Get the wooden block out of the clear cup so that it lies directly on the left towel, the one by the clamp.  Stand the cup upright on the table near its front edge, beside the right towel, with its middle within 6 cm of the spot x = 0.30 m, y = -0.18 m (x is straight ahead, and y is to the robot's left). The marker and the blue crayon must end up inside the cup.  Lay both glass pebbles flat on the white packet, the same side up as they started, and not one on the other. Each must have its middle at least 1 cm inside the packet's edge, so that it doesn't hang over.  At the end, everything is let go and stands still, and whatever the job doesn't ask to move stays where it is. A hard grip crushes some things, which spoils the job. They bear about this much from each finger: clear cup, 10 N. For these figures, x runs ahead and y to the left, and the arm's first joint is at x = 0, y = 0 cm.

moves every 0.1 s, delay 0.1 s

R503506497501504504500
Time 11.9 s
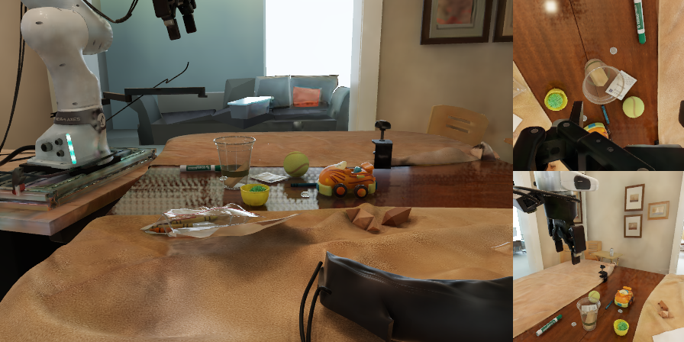C515 R464489472519597516522480596089e351406525

R506511495501508508500
R510519491502513513500
R514523487503516518500
R517525483504518520500
R517526481505519522500
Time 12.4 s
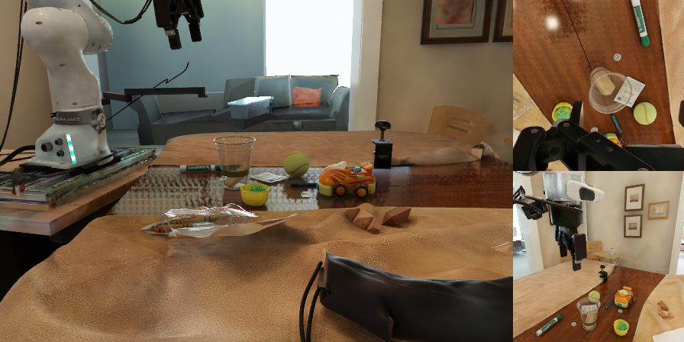C515 R465495471511598517536480591089e359403522

R518526481507519523500
R518525482508519522500
R519525482510520522500
R520525482511520521500
R520525482512520520500
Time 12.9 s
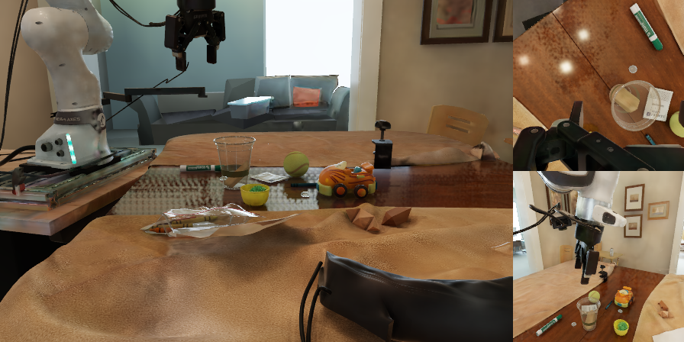C515 R470506466491597524560486579089e383400514

R520525482513519520500
R520525482514519519500
R521525481514519518500
R522525481515519517500
R522525481516519517500
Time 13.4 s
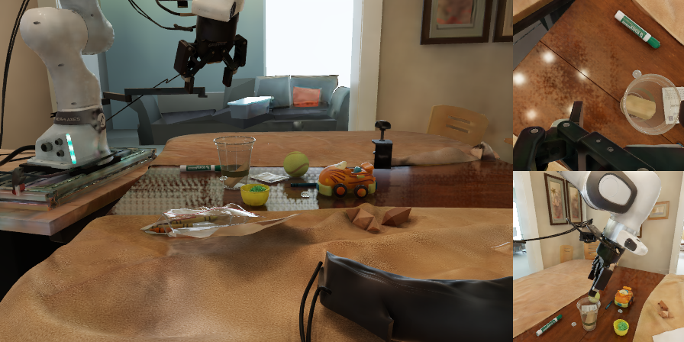C515 R476517462479588542579490560089e408406504

R522525481517519516500
R522526481518519515500
R522526481519519514500
R523526481520518513500
R523526481520518512500
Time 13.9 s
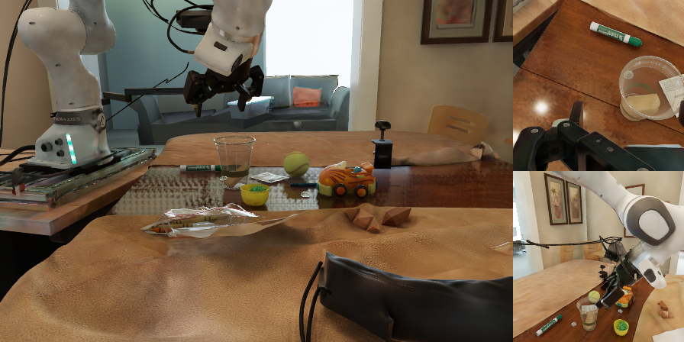C515 R481527457478572565593494538089e427420490

R524526481521517511500
R522527485520516509500
R520526488517513507500
R517523492515510505500
R515515495511507504500
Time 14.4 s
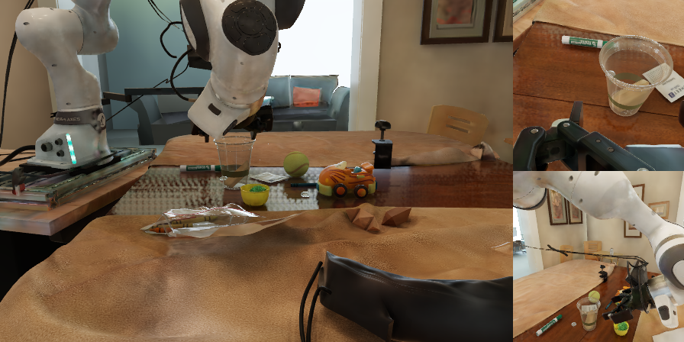C515 R487539453487553584599498517089e436439476

R512509499507505503500
R509505501505503502500
R507502503503502502500
R506501504503501501500
R505502504503502501500
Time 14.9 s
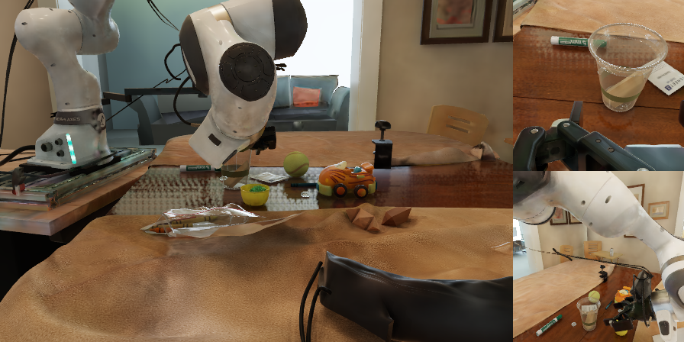C515 R489545453490548587599499512089e438447471

R505503504503502501500
R504505504502502501500
R504503503
R504501502
R505500501
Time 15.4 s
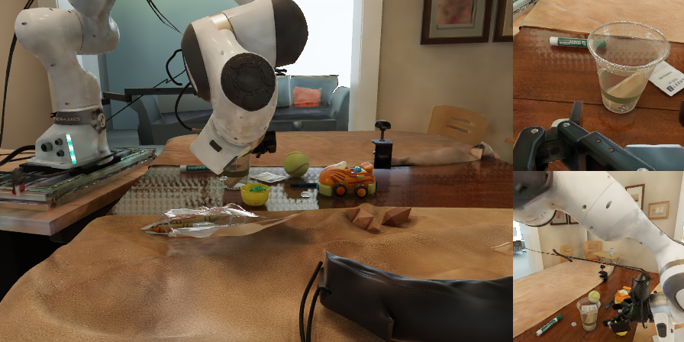C515 R489547454489546588599500512089e438449471

R505499501
R505499501
R505499500
R504499500
R503499499
R502500499
R501500498
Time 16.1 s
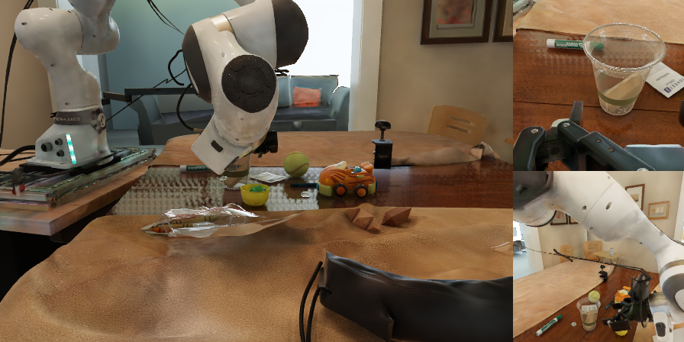C515 R490546455490545589599500511089e438449471

hold
hold
hold
hold
hold
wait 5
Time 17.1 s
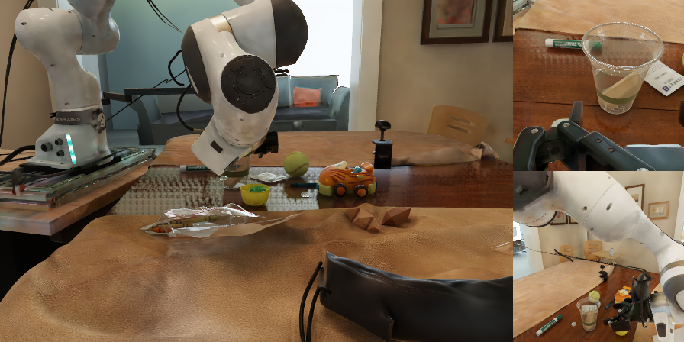C515 R490546454491545589599500510089e438449471

R499506512
R498512524
R497517536
R494519542
R493512536
R492506533
R491502528
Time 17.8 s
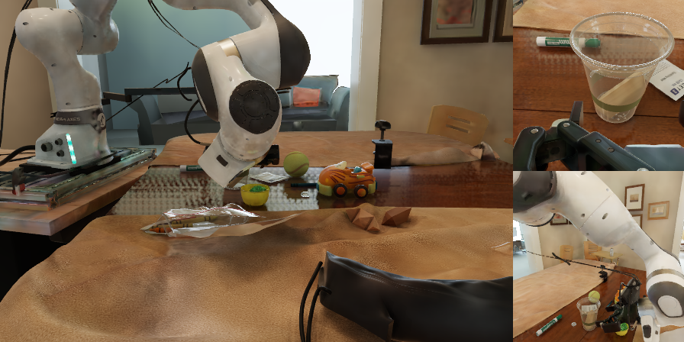C515 R491554464490545589599502511089e440449474

R491500526
R491499523
R491499521
R492499519
R492499517
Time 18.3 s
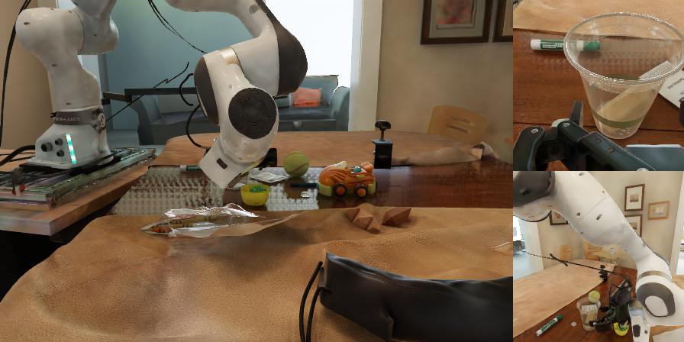C515 R490557470490545589599502510089e441446476

R492498517
R492498516
R492498516
R493497514
R493496512
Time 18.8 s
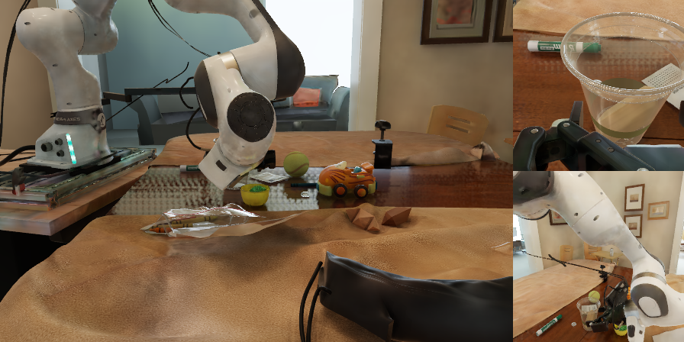C515 R490559473490545589599502510089e441445477

R494495509
R494495508
R494495507
R494495507
R494495507
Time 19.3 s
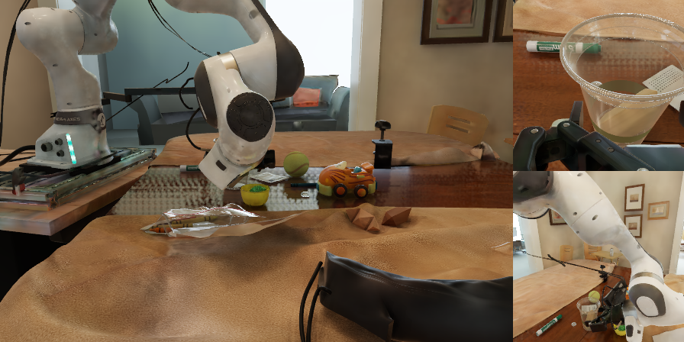C515 R489559475490545589599501510089e441444478

R494496506
R495498503
R497500501
R498502499
R499502498
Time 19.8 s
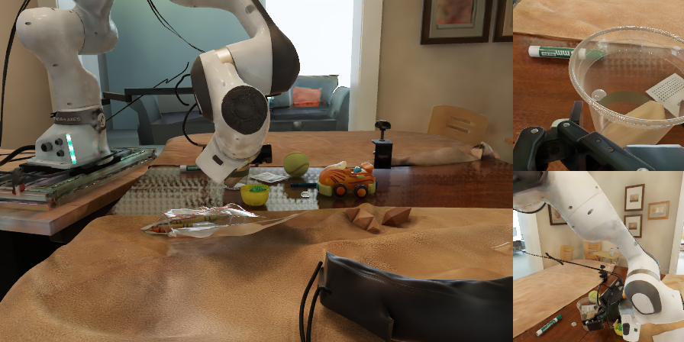C515 R488557477491546589599500510089e440441480

R500502498
R501502499
R502502499
R502502499
R501502499
R501502499
R501502498
R501502498
R501502498
R501501499
R501501499
hold
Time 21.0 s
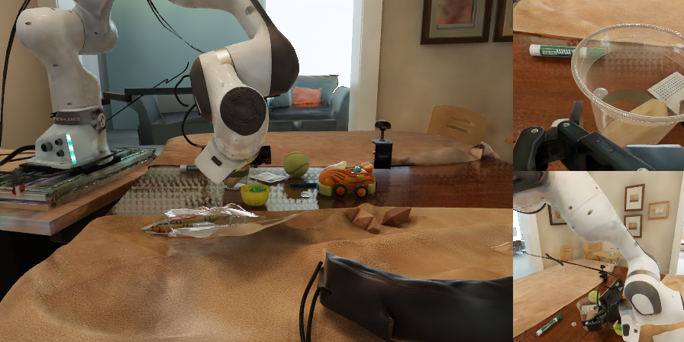C515 R488557476491546588599500510089e440441480

hold
hold
hold
hold
hold
R500499500501500500483
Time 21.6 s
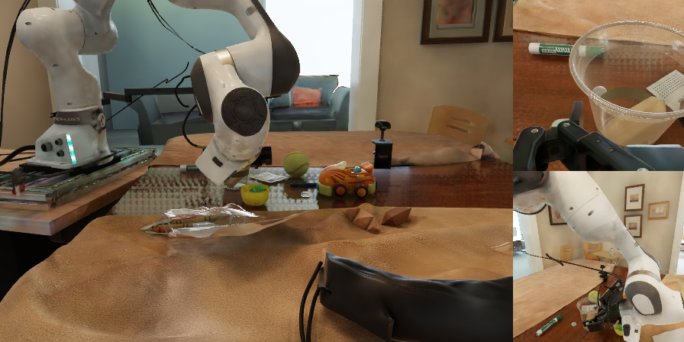C515 R488558476491546588599500510089e440442480

R500499500501500500483
R500499500501500500485
R500498501501500500495
R499499500
hold
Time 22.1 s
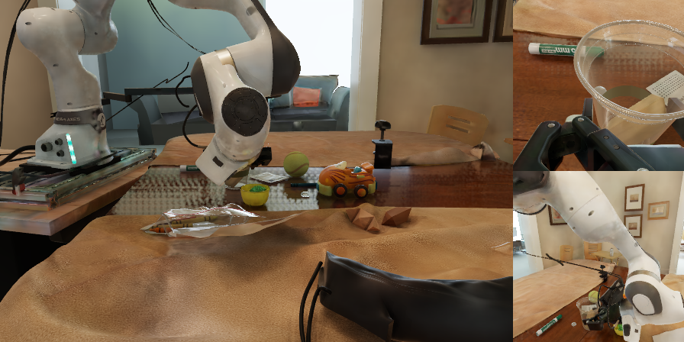C515 R488558476491546588599500511071e440441480

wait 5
R501486506496500500500
R501473513493500499500
R501460526485499499500
R499451537478499499500
R496460545473498499500
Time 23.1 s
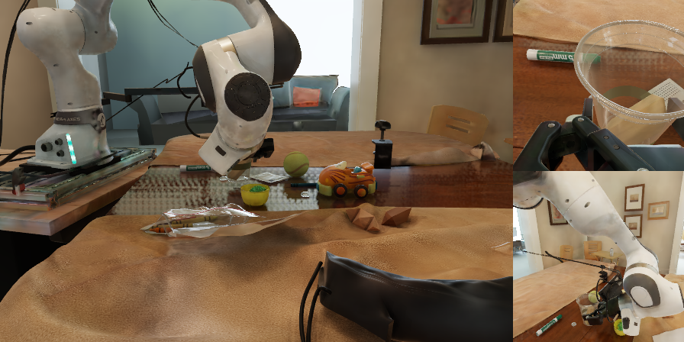C515 R490552478491550586599499511071e438436483

R491471549471497498500
R486485548470497498500
R482495545471497497500
R481500542471497497500
R482501539472497496500
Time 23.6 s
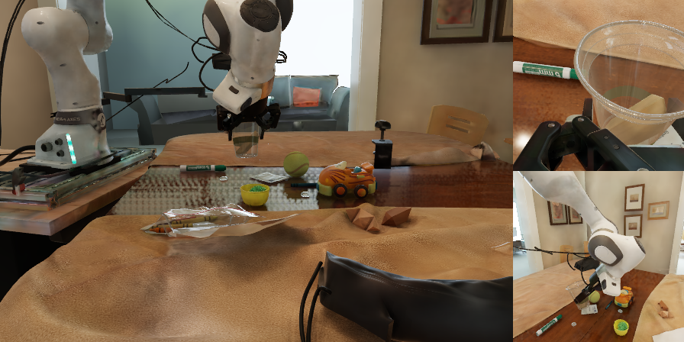C515 R493545493490575565599499516071e427415503

R484500539472497495500
R486499539472497495500
R487497538472496494500
R489497538472496493500
R490496537472496492500
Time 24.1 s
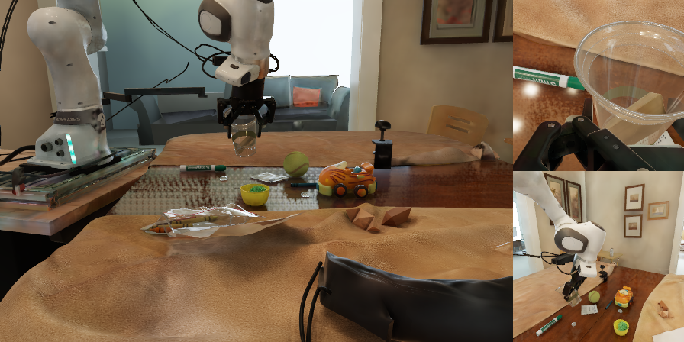C515 R492547506490593536598502521071e415406514

R490496534475496492500
R491495526481497492500
R492495522484497492500
R493495517486498493500
R494495516488498493500
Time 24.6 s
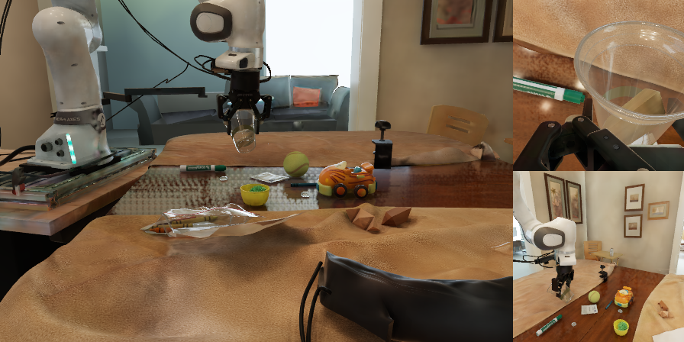C515 R491547516495599509597503525071e408403520

R495495517490498494500
R496495516492497494500
R496495515492497494500
R496495515492497494500
R496495516493497494500
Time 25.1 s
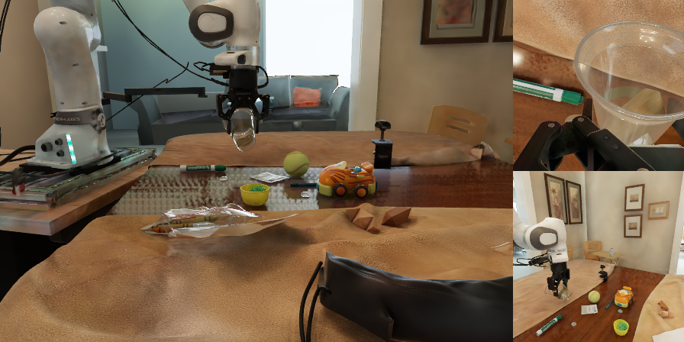C515 R491548520497600497597503526071e406403521

R496494515495498495500
R496494513497498495500
R496494509498498496500
R496494508499498496500
R496494507499498496500
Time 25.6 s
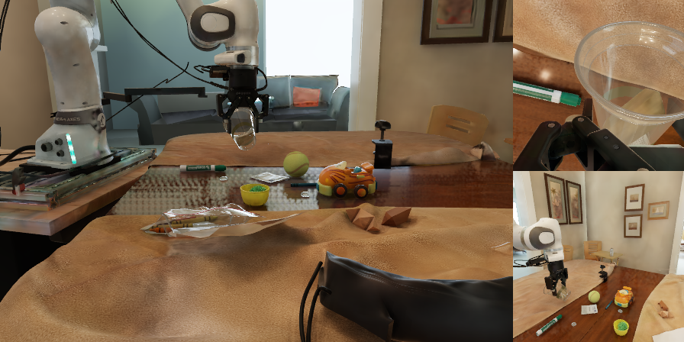C515 R491548522499600491597503526071e406402522

R496494508499498496500
R495495507500498497500
R495496506
R497498503
R499499500
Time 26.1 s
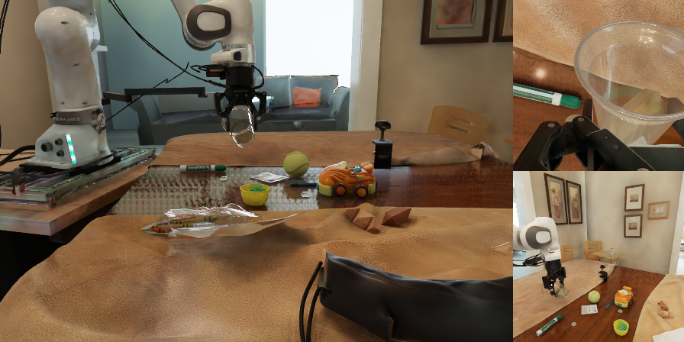C515 R490546524502600491596501528071e403402522

hold
R502501499
R502502499
R502502499
R502502499
R502502499
R502502499
R502502499
R502502499
R502501499
R502501499
R503500499
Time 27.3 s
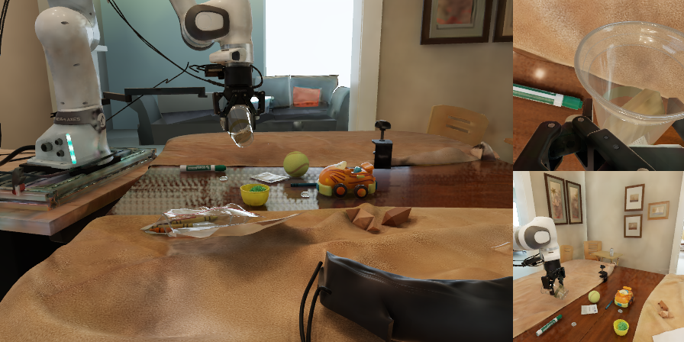C515 R489546524502600491596500528071e403402522

R502500499
hold
hold
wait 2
R499502501495500498500
R498505504489500497500
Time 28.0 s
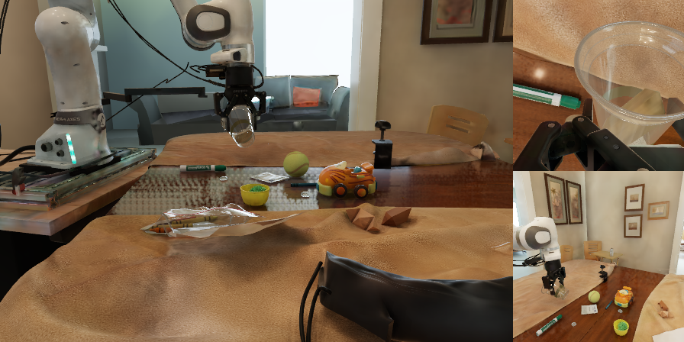C515 R490546524502600491596500528071e403402522

R497509508483500495500
R495513515479500494500
R494515520477501493500
R493515519476501493500
R495510517475501493500
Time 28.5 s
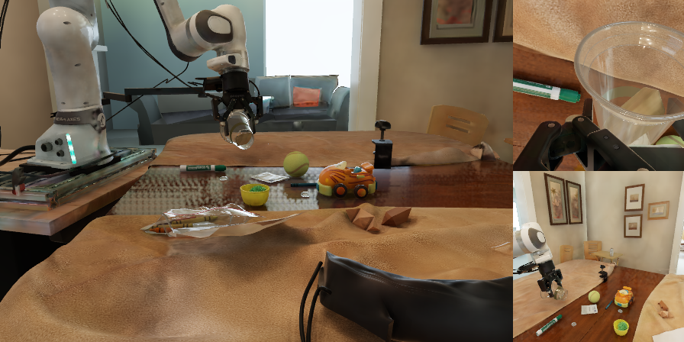C515 R489550526510594468596500529071e407403525

R498506515474501493500
R500499514474501492500
R501495515473501492500
R501491514474501492500
R501490513474500492500
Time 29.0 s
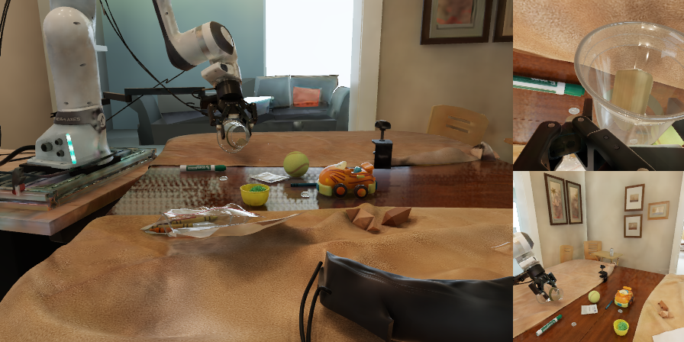C515 R487551530517578439596501528071e413406533

R504490500481500494500
R507492490487500495500
R508492482492500497500
R507492480495500498500
R505492483496500499500
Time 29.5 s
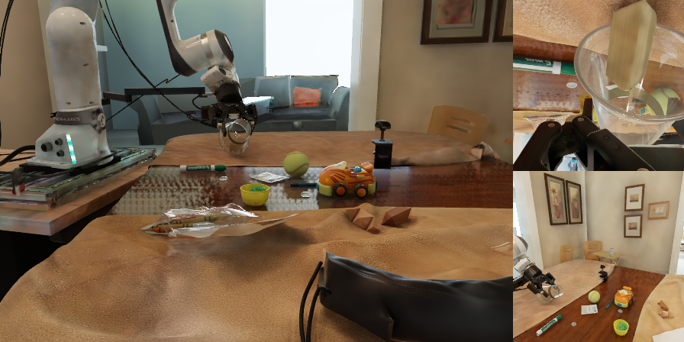C515 R488549529521563426596500528071e418409539

R503493485497500499500
R502493488
R501493489
R500493489497500499500
R500493489
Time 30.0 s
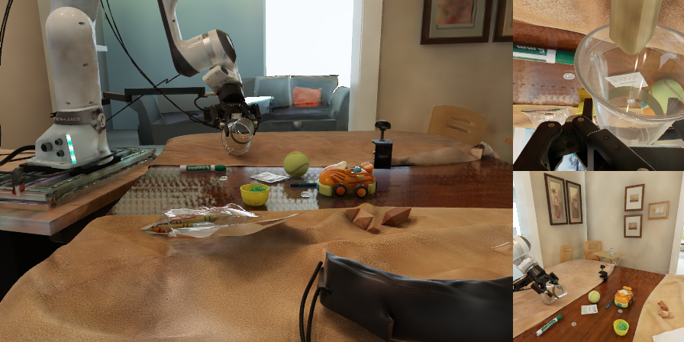C515 R490548525521562424596500527071e419409538

R499493491
R498494493
R498494495
R497495497
R497495497
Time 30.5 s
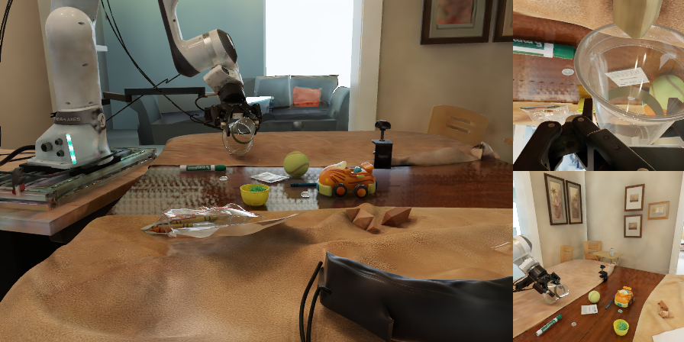C515 R491548523521561423596500527071e419409538

R497495498
R497495498
R497495498
R497496499
R497496499
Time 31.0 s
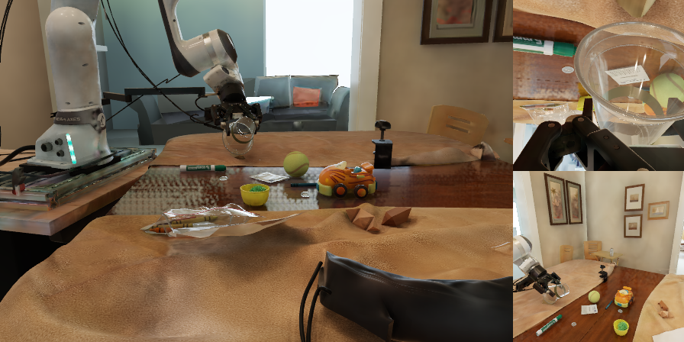C515 R491547522521560423596500527071e419409538

R497497500
R497498500
R498499501
hold
hold
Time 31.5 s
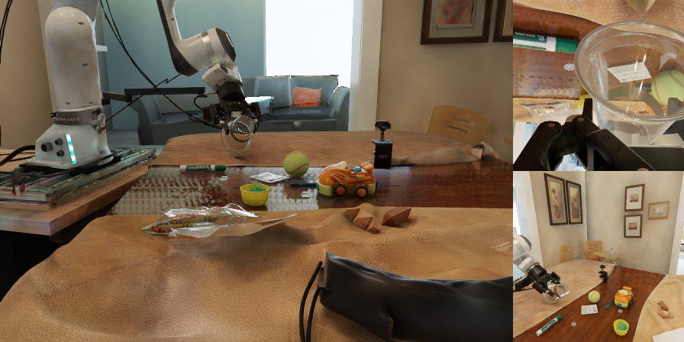C515 R490546521522560423596500527071e417408537

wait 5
R498498494505500502500
R497495488511500503500
R494491480518501505500
R492486472524502507500
R489483468528502508500
R488480469529502508500
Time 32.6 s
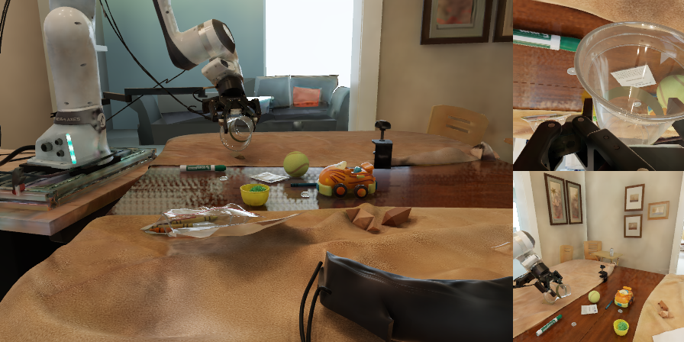C515 R490545517518571432597500526071e411405531

R486481471530501507500
R486482474530500506500
R485485475530500506500
R485487476529500505500
R483491477529500504500
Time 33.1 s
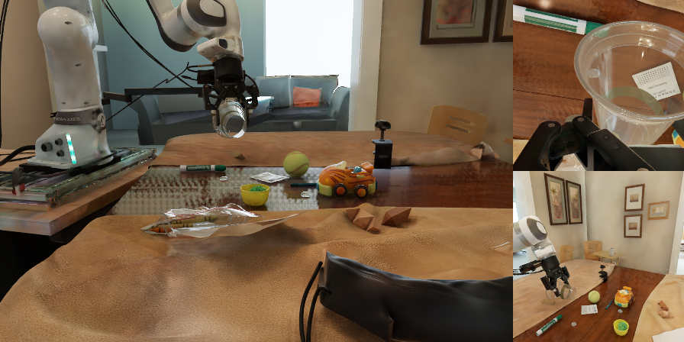C515 R485539505507592460597502522071e395400519

R482494477529501503500
R480498477528501503500
R479500476528501502500
R477503476528501502500
R475504477528501503500
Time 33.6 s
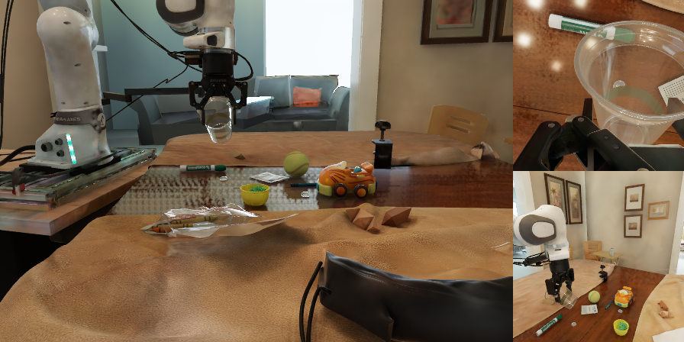C515 R476539496499600495598502520071e386400513

R475504479527501503500
R477502478527501503500
R481501475527502503500
R483502471526502503500
R484504467525502504500
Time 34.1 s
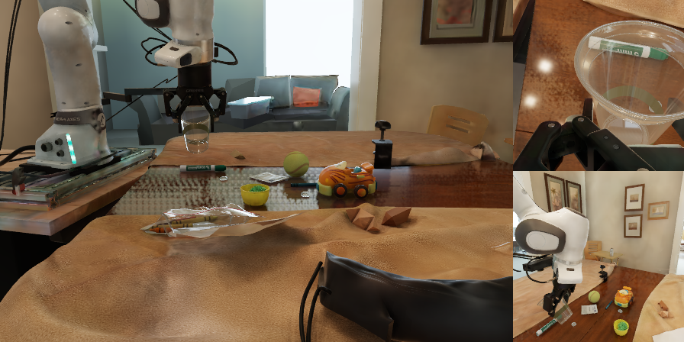C515 R463541490494595532598500519071e387401508

R484507464524501504500
R483509460523501505500
R482511457523501505500
R480513455523501505500
R480514455523501505500
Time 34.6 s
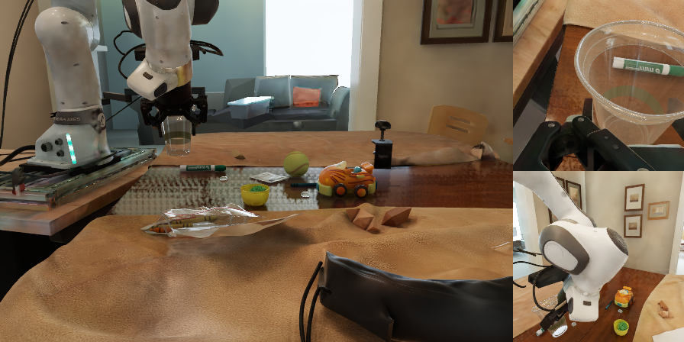C515 R453541484491577564599498516071e406405507

R482520454523501505500
R485525455523501505500
R493524463517501504500
R500528467512500503500
R505527472509499502500
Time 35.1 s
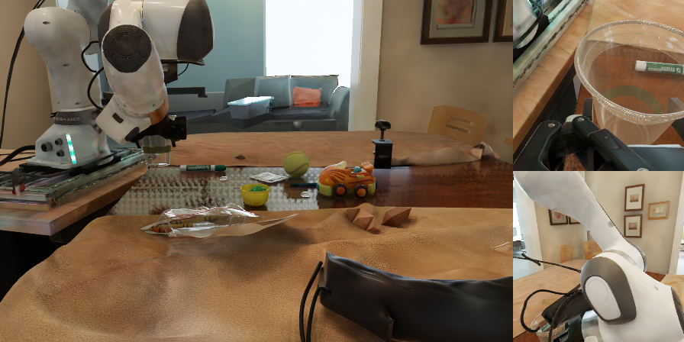C515 R444545473489555583599500513071e431420496

R509524474507499501500
R509522475506500500500
R508518477504500500500
R506517480
R506515483
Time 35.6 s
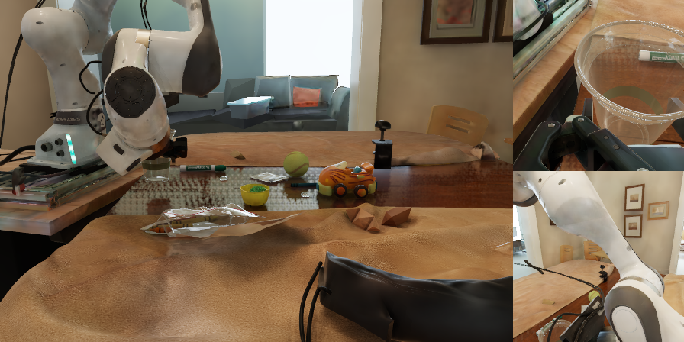C515 R445552469486547587599501515071e439432488

R506515485501501499500
R506514486
R505515487
R504513487
R504511488
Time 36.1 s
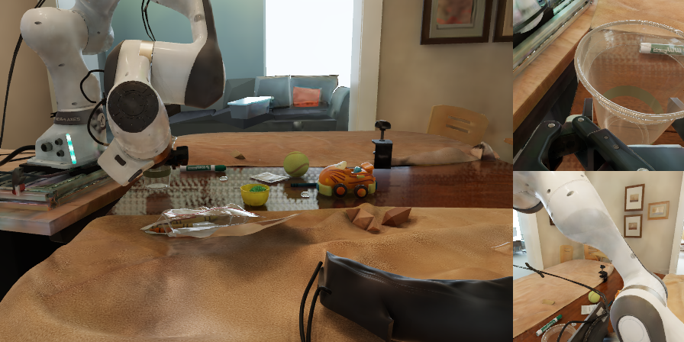C515 R445555467485546588599502516071e441436486

R504509488
R505507488
R505506488
R504505490
R502503494
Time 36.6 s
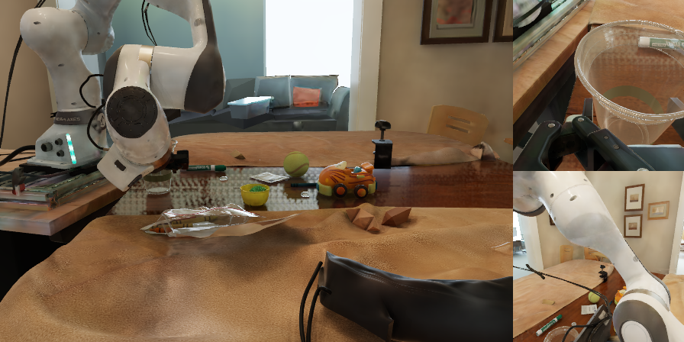C515 R446557466486546588599501515071e442438485

R501502497
hold
hold
hold
hold
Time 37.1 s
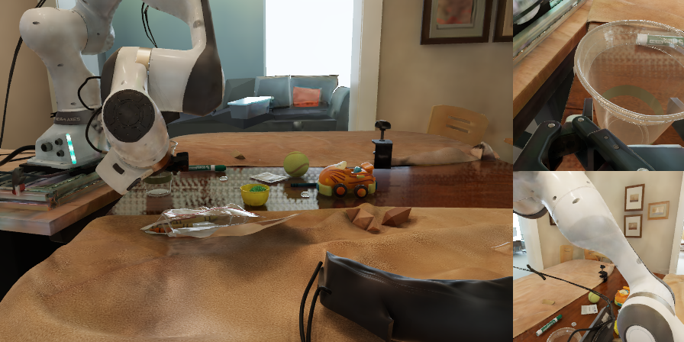C515 R446558464487546588599500514071e442439484

hold
R500501501500500500518
R500501501500500500518
R500501501500500500515
R499500500500500500506
hold
